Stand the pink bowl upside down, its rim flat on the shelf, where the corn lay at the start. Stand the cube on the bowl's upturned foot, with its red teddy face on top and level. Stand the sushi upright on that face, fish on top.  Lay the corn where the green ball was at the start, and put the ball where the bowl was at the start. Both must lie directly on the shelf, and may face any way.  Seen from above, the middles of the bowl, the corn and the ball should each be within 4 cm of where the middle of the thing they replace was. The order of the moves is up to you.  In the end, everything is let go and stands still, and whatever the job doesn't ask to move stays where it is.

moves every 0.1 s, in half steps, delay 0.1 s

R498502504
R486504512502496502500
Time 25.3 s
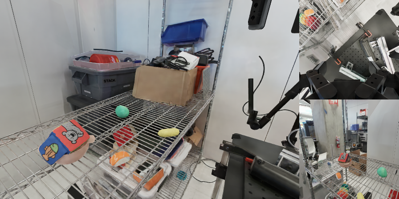C521 R552497315500600498597500525085

R471510527503494504500
R450518542507488507500
R428526560509482511500
R408534575512478514500
R386544587516472516500
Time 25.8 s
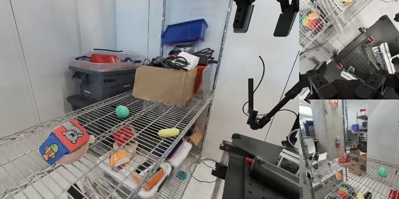C521 R547499320498600501596502529085

R369554595518468520500
R351564598521464523500
R337574599523460523500
R325582595525458525500
R318592586525456525500
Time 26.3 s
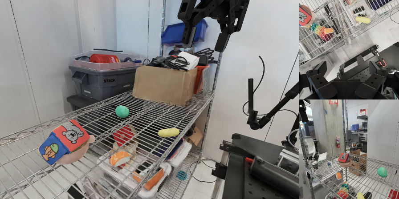C521 R527507335486599510589508545085

R313600578527454528500
R311608565529452528500
R312614551529452528500
R316618534531452528500
R324620519531452526500
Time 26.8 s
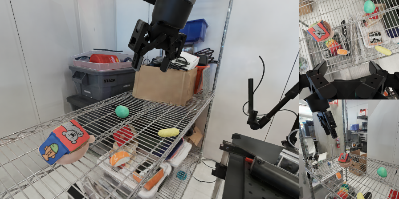C521 R499522347469593518574512566085

R334620504531452526500
R348618489531454526500
R362616477529456524500
R377610467527458524500
R392604460526462521500
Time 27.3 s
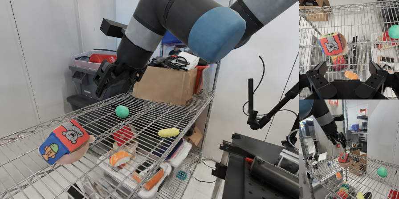C521 R474539348452584523555509583085

R409594456524466519500
R425584454522470517500
R441572456518474514500
R454558462515480512500
R469542470511484509500
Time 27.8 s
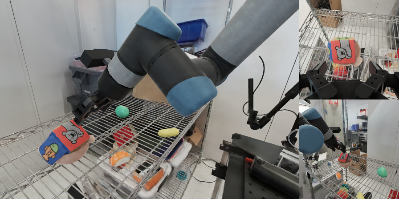C521 R461552343440576524539502592085

R480528479507490505500
R490518487504494502500
R495512491
R497508494
R499506496
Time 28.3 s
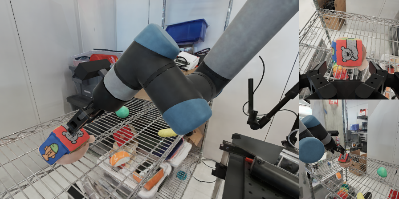C521 R458556340436573524535500594085

R499504496
hold
hold
hold
hold
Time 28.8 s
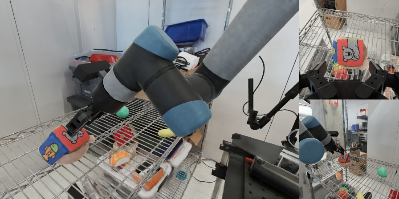C521 R457557339436573523534500594085

hold
R482516512
R446550528500506500500
R429568534500508500500
R438562531500508500500
R455544521
R474526511
R487514506
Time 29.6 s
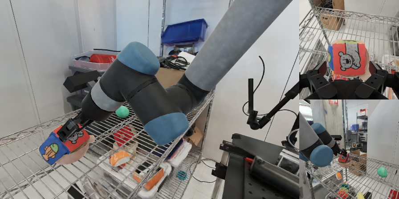C521 R449564343437573525537500593085

R496506503
R498502502
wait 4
R489512505
R466536514
R455548519
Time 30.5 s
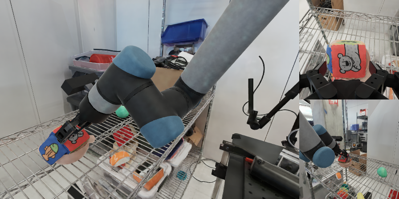C521 R448566344437573526537500593085

R460544515
R472532511
R485518506
R492510503
R496504501
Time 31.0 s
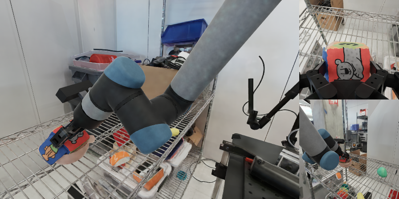C521 R443571346437573526537500593085

hold
hold
hold
hold
hold
R502500500500498500460
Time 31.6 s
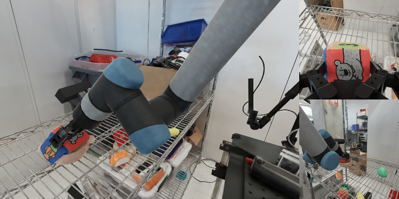C521 R442572346437573526537500593085

R502500500500498500460
R502500500500498500460
hold
R502500500500500500460
R502500500500500500460
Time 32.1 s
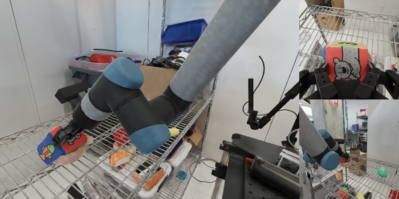C521 R442572346436573525536500593066

R502500500500500500460
R502500502500500500460
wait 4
R500478500
R500456500
R500418502501488490490
R499384506504474482490
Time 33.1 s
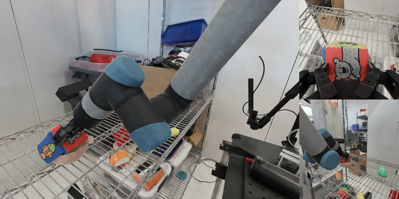C521 R443570346437573525536500593066

R500368530507460475490
R500358552508452469490
R499380556508454471490
R499404554507458475490
R499434540504468482490
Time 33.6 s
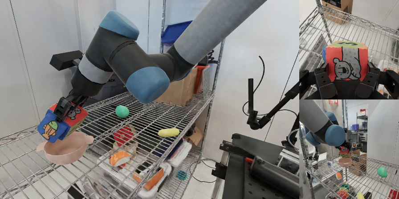C521 R443553351443581516518493598066

R499456528503478488490
R498472518503486492490
R497482510502492496490
R497486506
R496490503
